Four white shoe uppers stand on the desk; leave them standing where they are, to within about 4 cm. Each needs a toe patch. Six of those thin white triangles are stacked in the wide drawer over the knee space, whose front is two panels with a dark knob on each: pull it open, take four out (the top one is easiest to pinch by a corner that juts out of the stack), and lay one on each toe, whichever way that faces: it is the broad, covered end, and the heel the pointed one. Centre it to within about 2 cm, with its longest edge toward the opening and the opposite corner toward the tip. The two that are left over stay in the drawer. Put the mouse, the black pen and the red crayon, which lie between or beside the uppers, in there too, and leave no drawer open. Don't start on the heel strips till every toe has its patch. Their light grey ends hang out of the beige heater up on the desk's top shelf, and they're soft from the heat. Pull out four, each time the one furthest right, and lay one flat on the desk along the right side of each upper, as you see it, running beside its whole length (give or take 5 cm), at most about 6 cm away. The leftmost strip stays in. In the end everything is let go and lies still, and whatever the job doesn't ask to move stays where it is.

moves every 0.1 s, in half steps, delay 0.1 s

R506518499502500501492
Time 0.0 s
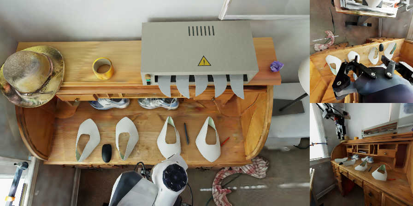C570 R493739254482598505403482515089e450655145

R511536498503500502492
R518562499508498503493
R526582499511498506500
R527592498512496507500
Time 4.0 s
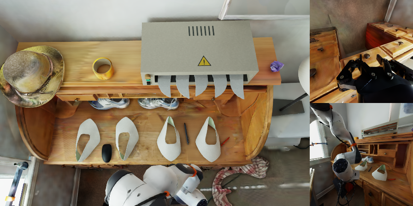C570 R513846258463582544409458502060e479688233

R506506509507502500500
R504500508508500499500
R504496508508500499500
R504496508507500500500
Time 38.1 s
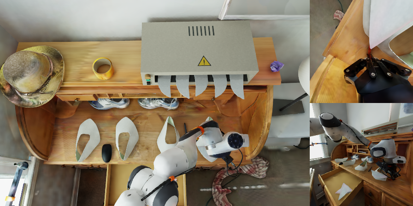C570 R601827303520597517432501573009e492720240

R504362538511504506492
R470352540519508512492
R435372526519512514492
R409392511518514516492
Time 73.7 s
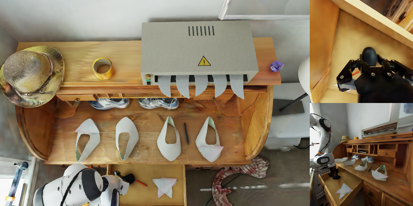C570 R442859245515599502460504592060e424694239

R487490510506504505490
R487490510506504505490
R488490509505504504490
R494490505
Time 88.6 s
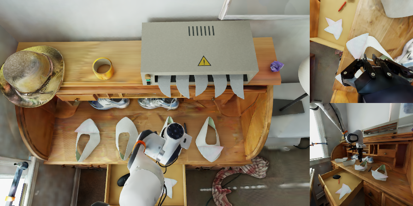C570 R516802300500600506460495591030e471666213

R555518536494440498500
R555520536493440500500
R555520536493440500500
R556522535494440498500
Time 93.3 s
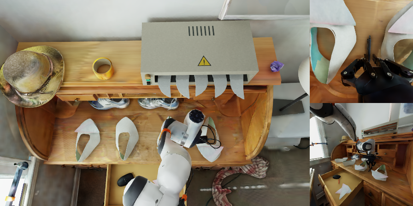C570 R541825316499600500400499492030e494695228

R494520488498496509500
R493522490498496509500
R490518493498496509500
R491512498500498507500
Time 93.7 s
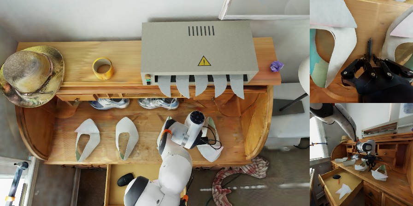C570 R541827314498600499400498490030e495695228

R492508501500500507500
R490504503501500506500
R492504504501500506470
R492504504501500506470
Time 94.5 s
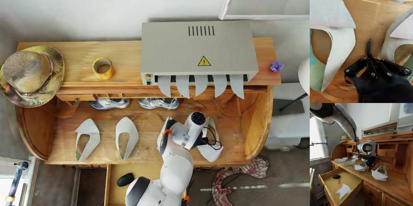C570 R540828313495600499401495489009e496696227

R499504504500500500492
R500504503
R499504502
hold
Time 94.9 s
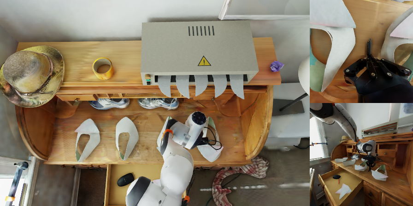C570 R540828314494600499401494490009e496696227

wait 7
R501478498
R501452496
R502412491
R503374482500502500492
R483354460497512508492
R460350437494522515492
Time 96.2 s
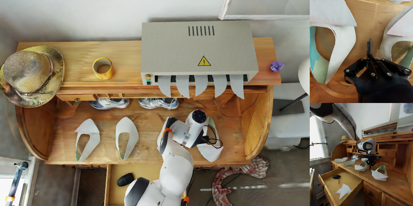C570 R540822315494600500401494490009e495693226

R438380416494530515492
R427410405494534511492
R420442400494538505492
R416458399494538501492
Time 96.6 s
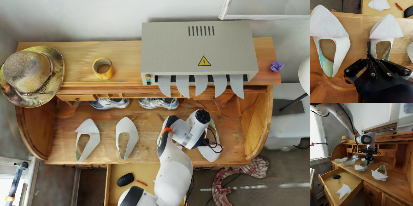C570 R533808309487599499401487501009e491682220

R417468405498540493492
R418472406498540489492
R420472407500540487492
R420470407500540487492
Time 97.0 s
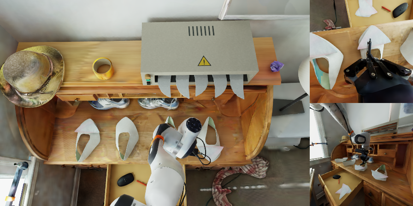C570 R522808299487599499402488518009e485673215

R423470407500540487492
R425470406500540487492
R431472406498540486492
R433474407498540486492
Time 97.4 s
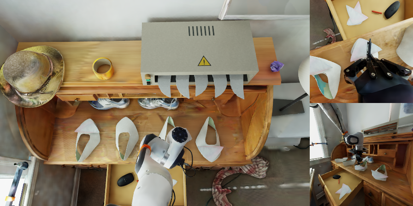C570 R510809290491600500406492534009e478666210

R437476405498540486492
R441478403497540488492
R447480400496538489492
R450482400494538488492
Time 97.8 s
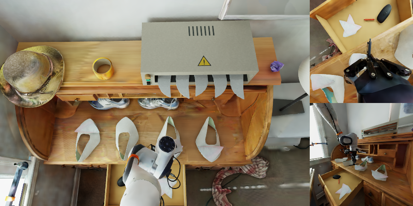C570 R500810279494600498413496550009e471661206

R456484399493538490492
R459486399492538491492
R461488398490536493492
R463490400492536494492
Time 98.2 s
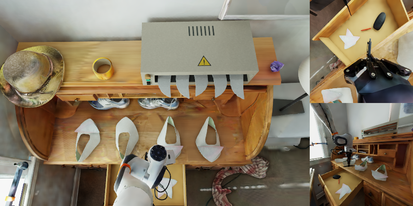C570 R492812267494600493423500564009e466658202

R463494402492536494492
R461498406494538495492
R458508413495540494492
R454514418498542493492
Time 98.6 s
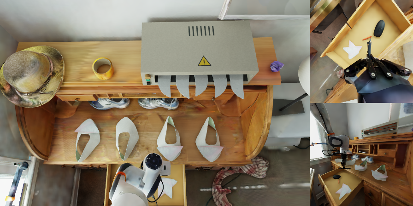C570 R485815254492599488434504575009e463657199

R452526427502542491492
R452534434504542491492
R452544444507542490492
R452554451507542490492
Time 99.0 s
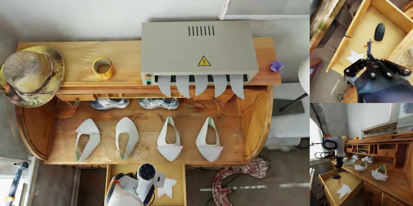C570 R478821245493599489449506586009e463657200

R453564460510540490492
R454570465510538490492
R454576468510538490492
R454578471509538492492
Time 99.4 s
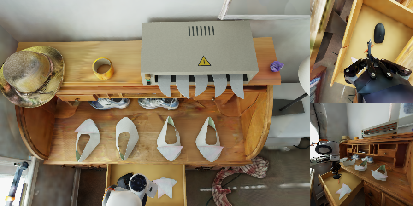C570 R471831240496600495465503594009e465662210

R460582473509540492492
R466582475509540494492
R480560480506532495492e518584583
R485556486507530498492
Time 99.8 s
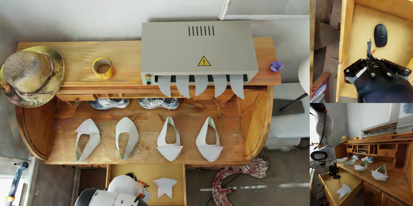C570 R464842236499600500481500598009e465674226

R488550496506528499492
R490546500507528500492
R494538501507524500492
R496532502506520502492
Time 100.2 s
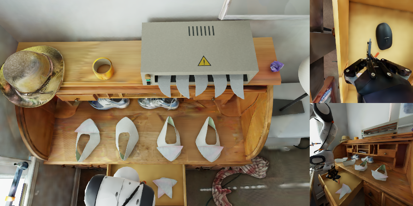C570 R462850234500600502491498600009e468686236

R499526502504516501492
R499520504503514502492
R499516504504512501492
R501512506504512501492
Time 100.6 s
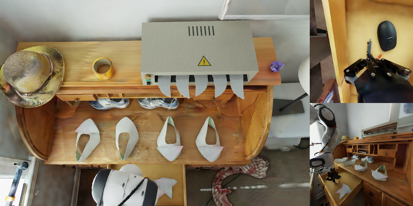C570 R462855233500600503496497600009e470694240

R499510504504512501492
R499508504503510502492
R499502504503510502492
R501498506503508502492
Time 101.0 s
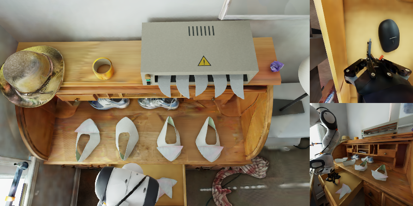C570 R462858233500600504497496600009e471698242

R500492507503508502492
R500490507502508501492
R500488507502508501492
R498488506502508501492
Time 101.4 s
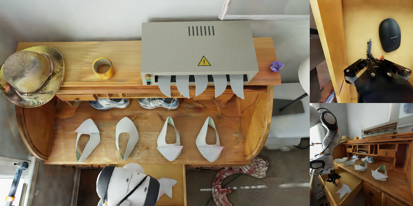C570 R462859233500600504498496600009e472699242

R499488504502506501492
R502488504
R503488502
R503488500
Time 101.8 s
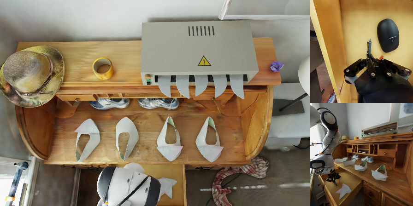C570 R461859234500600505501495600009e473699242

R501490498
R498492496
R498494496
R498496496
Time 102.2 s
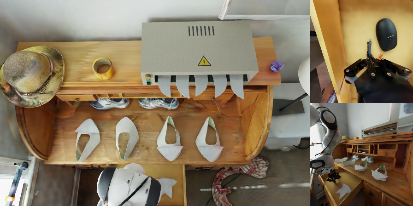C570 R462858234500600505501495600009e473698241

hold
hold
hold
hold
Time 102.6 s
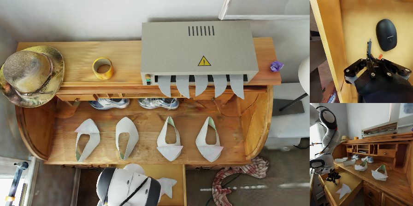C570 R462857234500600505501495600009e473697241

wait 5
R500502500500500500518
R500502500500500500518
R500496500500500500517
R500492500500500500508
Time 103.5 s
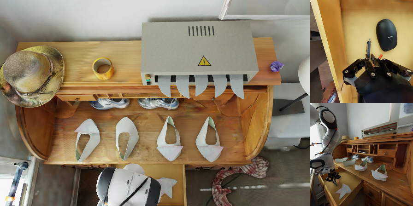C570 R462857234500600505501495600022e473697241

R511464498500506500500
R521438496498514499500
R543440492497528500514
R562450491497540500514
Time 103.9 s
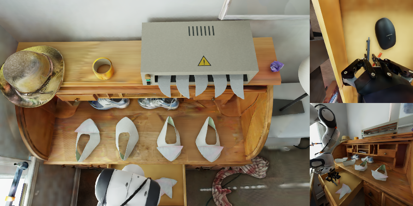C570 R463854234501600504505496600027e473693239

R577468490496548502521
R586482489494552501512
R588492489494554501527
R589498492494554501520
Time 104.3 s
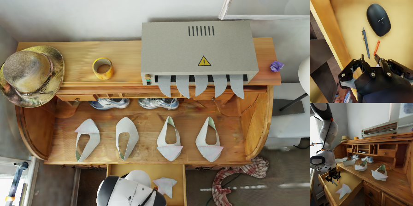C570 R473850232501600501528499596049e477685232

R589502495497554500517
R592504494499554502510
R593506493500554500500
R596506489500554500500
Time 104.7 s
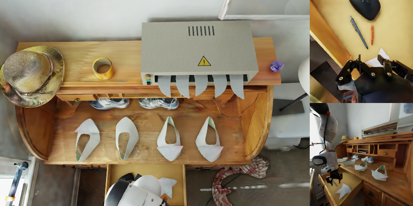C570 R485850231501600498554501584067e484683226

R596506489502554501500
R594508488502554501500
R595508487502554501500
R591508486502552501500
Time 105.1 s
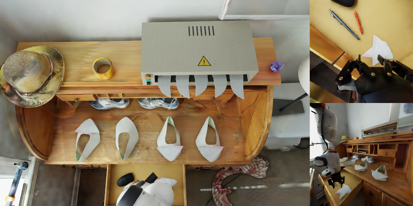C570 R498850229500600498575501566067e491682220

R570508490503538500500
R556518492503530500500
R543528492502524501500
R536536492502522501500
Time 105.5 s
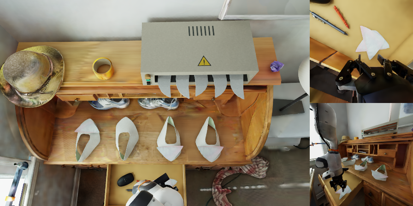C570 R508850228500600499586500550067e496682216

R529538494502516501500
R521542496502512501500
R512544497502506501500
R508544499
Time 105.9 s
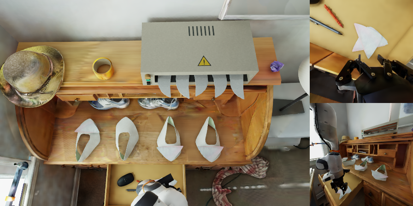C570 R512853227500600499590500544067e499684215

R508542499
R508542499
R510540500
R510536500
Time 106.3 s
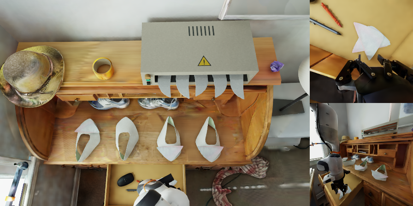C570 R511856227499600499590502543067e501687216

R513530500
R513524500
R511520498
R511518498
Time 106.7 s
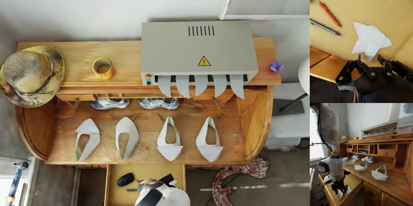C570 R511858227498600499590502543067e502689216

R511518498
R510518497
R506514499
R503508500
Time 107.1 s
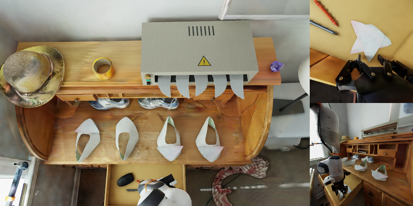C570 R512859227500600500591500541067e504691216

hold
hold
R500496500
R500496500
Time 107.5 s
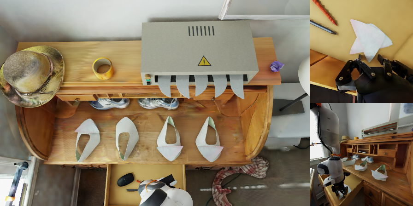C570 R513861227500600500591500542067e505693216

R500496500
R500496500
R500496500
R500496500
R500496500
R500496500
R500494500500500500460
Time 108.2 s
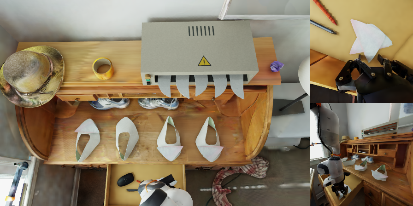C570 R513861227500600500590500543067e505693216

R500494500500500500460
R500494500500500500460
R498496499500500500460
R498498499500502500460
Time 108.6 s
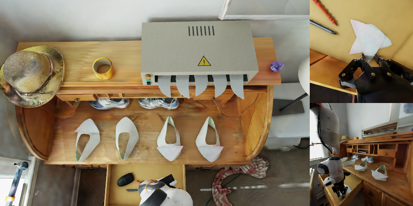C570 R513860227500600501590500543042e505692216

R498500496499502502461
R498500496499502502461
R498500496499502502461
R498500496
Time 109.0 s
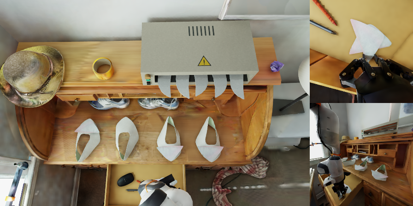C570 R513860227500600501590500543040e505692216

R498500496
hold
hold
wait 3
R500482500
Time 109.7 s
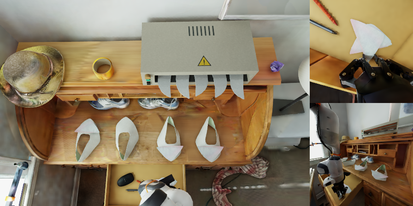C570 R513860227499600500591500543040e505692215

R500464500
R496424505496496502490
R493388510492492504490
R486354519487486508490
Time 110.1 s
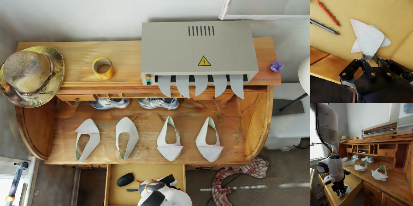C570 R512856227497600499590503543040e501687214

R479334532486480509490
R465328554487480508490
R453334570490482507490
R443350582492486504490
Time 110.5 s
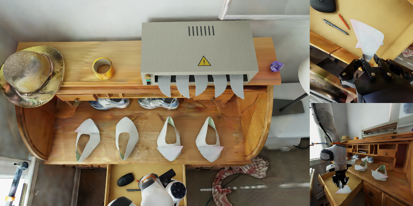C570 R511835231492599490586512549040e480668211

R444366588493490502490
R451386588496492499490
R459400592497492498490
R467422590498490496490
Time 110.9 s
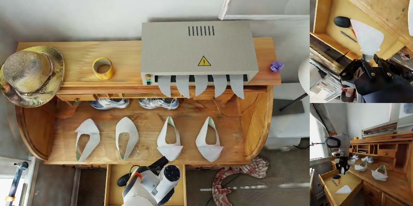C570 R501815243489598486583517553040e465657200

R474438588501490496490
R474456588504486495490
R471468591504484495490
R467480593505482494490
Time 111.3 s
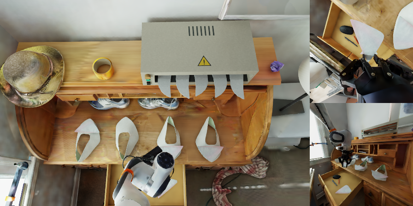C570 R495806254490598485580517557040e460655195

R465486596508482493490
R463494600509480494490
R463500600510478493490
R462508604510478493490
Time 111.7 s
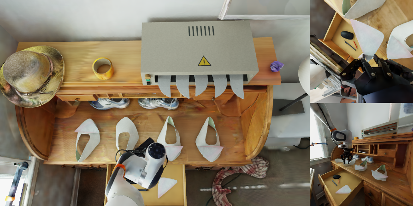C570 R488802265492599488575514565040e458655196

R464514608512478494490
R466520612512478494490
R468526616512476494490
R471532618512474494490
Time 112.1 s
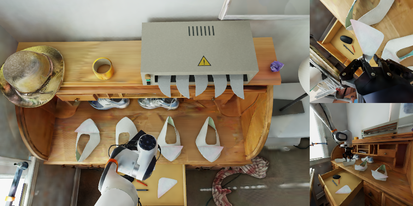C570 R482800276495599491569510572040e457656199

R473536620511472496490
R476540622508472496490
R479544622508472496490
R480548623505470496490
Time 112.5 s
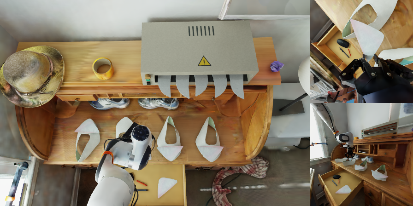C570 R477802289497600494561507579040e456659207

R483552622505470496490e487562603
R483556622502470497490e487568603
R481558621501470496490
R472554617500472497490
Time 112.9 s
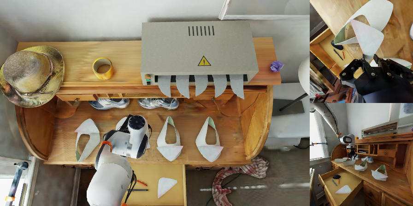C570 R474805302499600495551505586040e455664216

R467552608498474499490
R472544584498480499490
R464536571498484499490
R463532560500486500490
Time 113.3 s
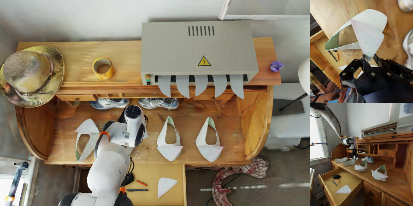C570 R470809313500600494543505590040e454671225

R460528553500488500490
R460526547500490500490
R468526539500492500490
R474530535500492500490
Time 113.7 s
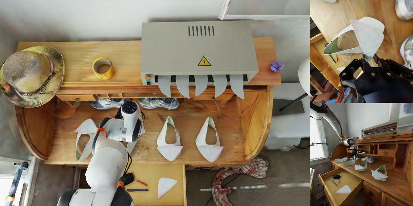C570 R466810318499600494540506591040e453673228

R477534530
R478538529
R477540528
R476540529
